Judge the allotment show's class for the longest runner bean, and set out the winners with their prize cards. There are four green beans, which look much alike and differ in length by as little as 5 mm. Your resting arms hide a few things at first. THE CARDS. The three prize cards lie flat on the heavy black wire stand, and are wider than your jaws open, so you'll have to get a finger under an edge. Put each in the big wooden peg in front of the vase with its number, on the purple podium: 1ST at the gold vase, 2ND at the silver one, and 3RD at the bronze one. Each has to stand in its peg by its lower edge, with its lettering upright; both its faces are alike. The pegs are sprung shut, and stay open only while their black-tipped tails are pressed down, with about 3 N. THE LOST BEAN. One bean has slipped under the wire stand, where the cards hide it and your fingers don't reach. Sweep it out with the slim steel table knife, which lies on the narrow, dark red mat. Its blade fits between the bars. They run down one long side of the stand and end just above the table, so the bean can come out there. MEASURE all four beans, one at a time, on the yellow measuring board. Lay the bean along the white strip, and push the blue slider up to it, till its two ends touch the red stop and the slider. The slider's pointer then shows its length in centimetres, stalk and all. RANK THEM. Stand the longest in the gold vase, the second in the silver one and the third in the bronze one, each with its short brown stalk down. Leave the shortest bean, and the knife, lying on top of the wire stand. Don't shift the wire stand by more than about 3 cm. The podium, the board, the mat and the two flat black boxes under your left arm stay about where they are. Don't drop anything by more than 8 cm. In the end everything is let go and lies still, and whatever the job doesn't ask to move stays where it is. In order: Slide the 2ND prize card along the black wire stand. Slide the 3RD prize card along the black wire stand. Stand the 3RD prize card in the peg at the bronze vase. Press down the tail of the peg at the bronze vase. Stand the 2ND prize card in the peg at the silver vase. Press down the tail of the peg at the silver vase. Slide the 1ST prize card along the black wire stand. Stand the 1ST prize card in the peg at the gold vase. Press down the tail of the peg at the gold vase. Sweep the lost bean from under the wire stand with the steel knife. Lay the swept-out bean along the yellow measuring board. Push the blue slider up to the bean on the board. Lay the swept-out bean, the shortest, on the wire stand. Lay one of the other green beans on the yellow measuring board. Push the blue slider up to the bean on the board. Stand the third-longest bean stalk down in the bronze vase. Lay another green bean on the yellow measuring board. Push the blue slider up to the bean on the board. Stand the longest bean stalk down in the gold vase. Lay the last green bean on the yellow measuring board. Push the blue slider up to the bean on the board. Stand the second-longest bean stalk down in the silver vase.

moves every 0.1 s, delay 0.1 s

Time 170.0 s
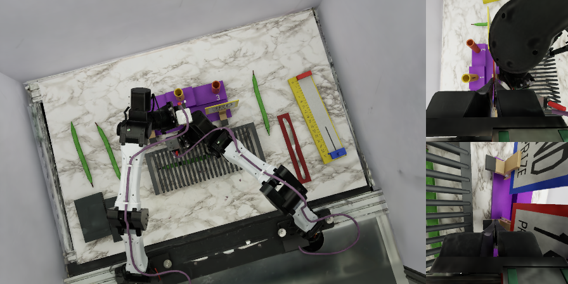C583 R466826303429568515471452583000 L469795308576560525526508404003

R501502499
R501502499
R501502499
R501502499
R501502499
R501502499
R501502499
R502502499
R501502499
R502502499
R501502499
R501502499
R502502499
R501502499
R502502499
R502502499
R502502499
R501501499
R500500500
R500500500500500500500
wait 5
R502498499499501498500 L500497500
R504496499498501497500 L499494500
R506495498497501495500 L499493501
R508495497496502493500 L499499500
R510497496495502492500 L499509498495500500498
R510497497495503492500 L498519497493500500498
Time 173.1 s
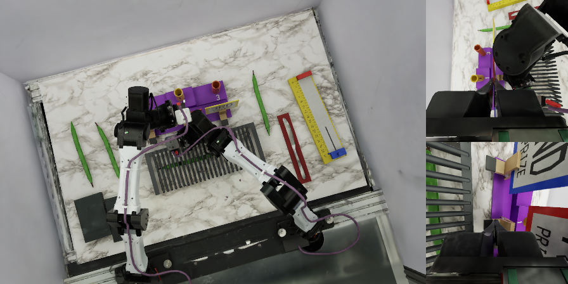C583 R467826303430570514471453583000 L469788310576558529526514405003

R510498498496503492500 L498525497492500500498
R508498499496503492500 L499525497492500500498
R507498500496503493500 L499525497492500500498
R507499501496504493500 L499524497492501500498
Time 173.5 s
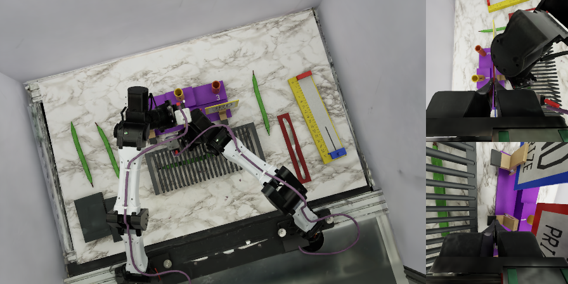C583 R470826302435575511468460586000 L469787310576558530526514405003

R508499500497504493500 L499521498493501500498
R509500500496504493500 L500513498495501500498
R507500500497504494500 L501499499
R505499501498503495500 L501491500
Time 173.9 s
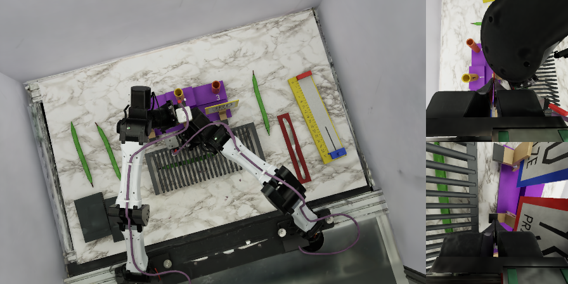C583 R471826301439579510467464587000 L469795309576561524526505404003

R503499501499503497500 L501491501503500500498
R503499502499503497500 L501492502504500500498
R503499503499503498500 L500493502503500500498
R503499502499503498500 L500493502503500500498
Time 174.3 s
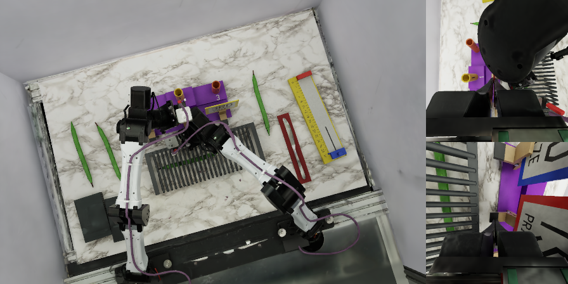C583 R472826301441580509467466588000 L469794308576561524526505404003

R502499502 L500493502
R501499501 L500493502
R498497502 L500493502
R497496502 L500494501
